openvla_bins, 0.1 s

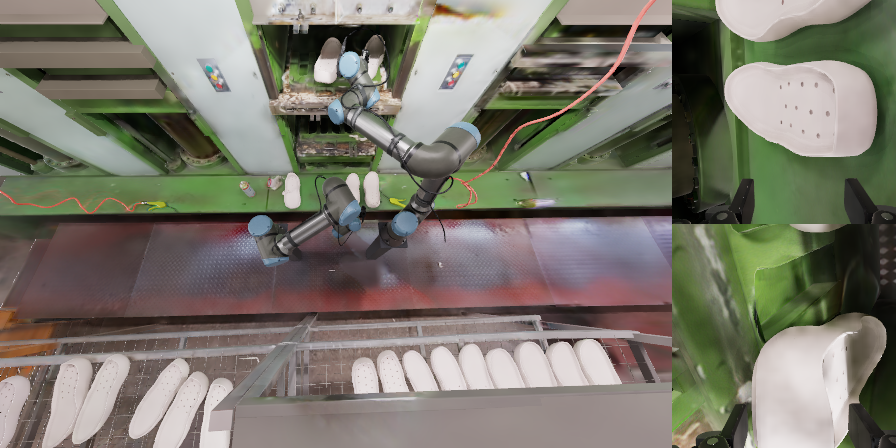R 140 -743 915, 29 -57 77, 20 -75 -63, 69. L 104 -163 1401, -3 -56 83, 0 83 56, 62. Camera 1396, 1 -33 -95

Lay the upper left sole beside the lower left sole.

128 128 128 127 128 128 82 112 118 114 127 128 128 181
